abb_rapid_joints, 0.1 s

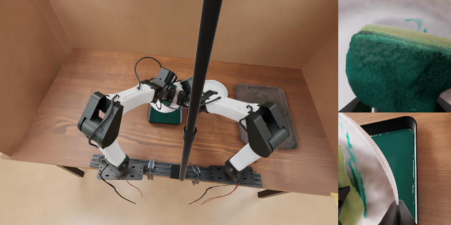R joints 37 90 55 -16 11 41, 341 -31 132, 60 22 -77, -3 -95 -30, 2. L joints -32 92 61 -23 -8 -13, 364 49 139, 56 -20 -81, -30 -95 4, 49. Camera -185 49 870, 52 -1 -86, 2 -100 2
T_ROB_R: MoveAbsJ [36.9,89.7,55.0,-16.4,10.9,40.6], vmax, fine, tool0;
T_ROB_R: g_MoveTo 2.1;
T_ROB_L: MoveAbsJ [-31.7,92.4,61.0,-22.9,-7.6,-12.6], vmax, fine, tool0;
T_ROB_L: g_MoveTo 49.3;

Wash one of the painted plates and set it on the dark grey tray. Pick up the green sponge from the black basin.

T_ROB_R: g_MoveTo 0.0;
T_ROB_L: MoveAbsJ [-29.0,94.4,61.7,-24.9,-5.2,-14.1], vmax, fine, tool0;
T_ROB_L: g_MoveTo 44.2;
